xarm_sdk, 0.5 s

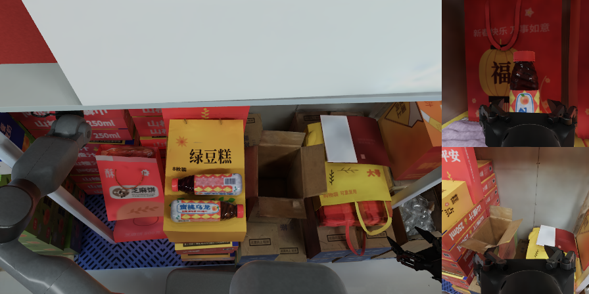R 294 -455 42, 76 31 -57, 36 -93 -3, 89. L 775 548 145, 96 29 2, 29 -96 0, 88. Camera 33 57 1077, 43 0 -90, 4 -100 2
right.set_servo_cartesian([294.0, -455.3, 42.3, -177.3, -55.5, 19.0])
right.set_gripper_position(850)
left.set_servo_cartesian([775.5, 547.9, 145.2, -3.3, -89.0, -159.8])
left.set_gripper_position(841)

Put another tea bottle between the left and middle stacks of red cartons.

left.set_servo_cartesian([773.9, 548.2, 136.0, -89.6, -89.6, -73.4])
left.set_gripper_position(850)
